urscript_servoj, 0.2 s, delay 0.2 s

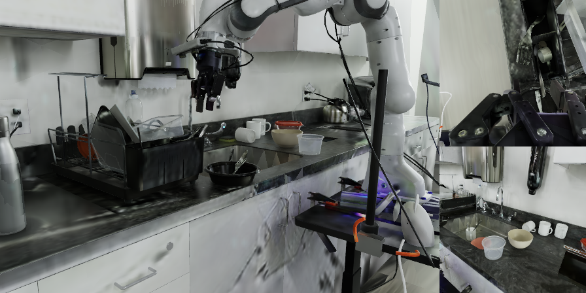R joints 31 12 23 -102 12 121 148, 354 552 248, -12 27 -96, 97 -17 -17, 43. Camera -403 1349 353, 65 -74 -20, -75 -66 1
servoj([0.5384, 0.2075, 0.4088, -1.7784, 0.2031, 2.1144, 2.5787])
rq_move(125)

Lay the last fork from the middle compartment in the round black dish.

servoj([0.5768, 0.3034, 0.4079, -1.6506, 0.1491, 2.0354, 2.6586])
